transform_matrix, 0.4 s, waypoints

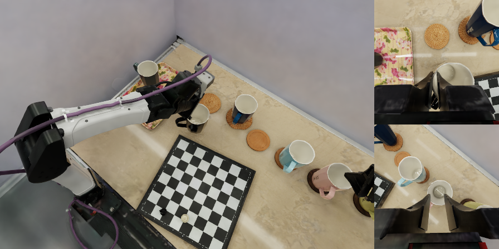R 519 -298 188, 59 54 -61, 67 -74 -1, 33. L 429 214 131, 68 0 -73, -3 -100 -3, 9. Camera 142 -1 762, 32 27 -91, 62 -78 -1
right matrix: 0.452 0.671 0.588 0.519 0.403 -0.742 0.536 -0.298 0.796 -0.006 -0.605 0.188; gripper: 0.033
left matrix: 0.730 -0.032 0.683 0.429 -0.047 -0.999 0.004 0.214 0.682 -0.035 -0.730 0.131; gripper: 0.009

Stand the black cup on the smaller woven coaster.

right matrix: 0.453 0.670 0.588 0.519 0.403 -0.742 0.536 -0.298 0.795 -0.006 -0.606 0.188; gripper: 0.034
left matrix: 0.664 0.255 0.703 0.472 0.176 -0.967 0.185 0.223 0.727 0.001 -0.687 0.215; gripper: 0.000
